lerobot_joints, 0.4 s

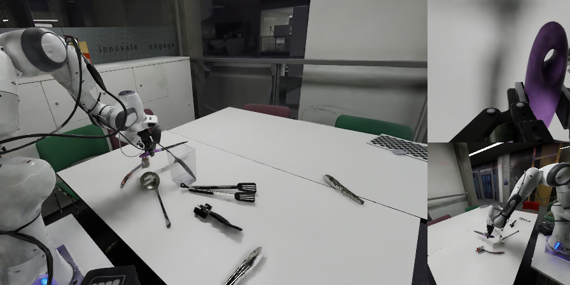R joints 46 26 -15 -120 18 160 8, 561 317 115, 22 12 -97, -18 98 9, 27. Camera 33 -653 643, 65 63 -42, 68 -73 -5
{"j1.pos": 45.6, "j2.pos": 25.8, "j3.pos": -15.1, "j4.pos": -120.5, "j5.pos": 17.6, "j6.pos": 159.8, "j7.pos": 7.9, "grip.pos": 31}

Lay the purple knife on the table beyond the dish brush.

{"j1.pos": 40.2, "j2.pos": 32.1, "j3.pos": -8.6, "j4.pos": -122.9, "j5.pos": 16.9, "j6.pos": 170.9, "j7.pos": -4.3, "grip.pos": 0}
